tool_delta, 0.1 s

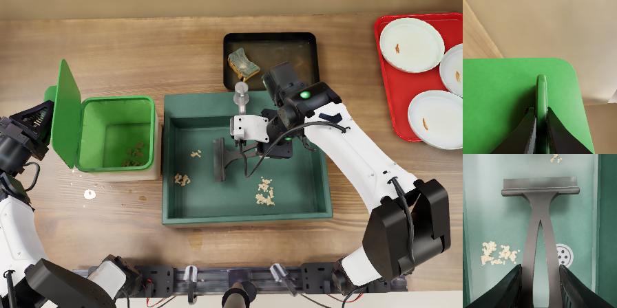R 58 761 262, -34 94 -1, -1 0 100, 32. L -361 615 292, 45 11 89, 20 -98 2, 9. Camera 900, -1 95 31, 100 1 0

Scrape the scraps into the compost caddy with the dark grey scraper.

R505494494500502499468 L500500500500500500491
